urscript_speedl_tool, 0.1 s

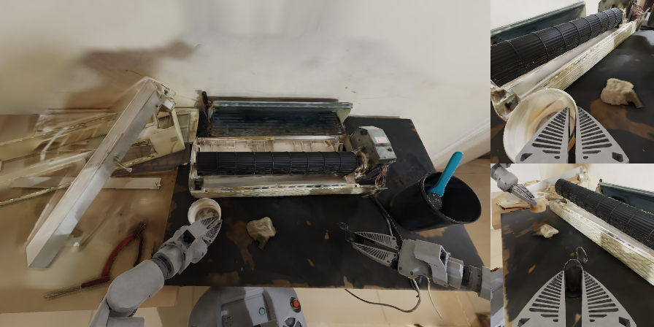R 405 702 106, -68 60 43, 53 -1 85, 28. L -72 705 165, 44 67 60, 74 11 -67, 10. Base. Camera 798, 3 87 49, 100 -4 0

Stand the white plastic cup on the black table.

speedl(in_tool([0.000, 0.000, 0.000, 0.00, 0.00, 0.00]), a=5) # right
rq_move(202) # right
speedl(in_tool([-0.057, -0.005, 0.068, 0.00, 0.00, 0.00]), a=5) # left
rq_move(254) # left
set_base([0.000, 0.000, 0.00])
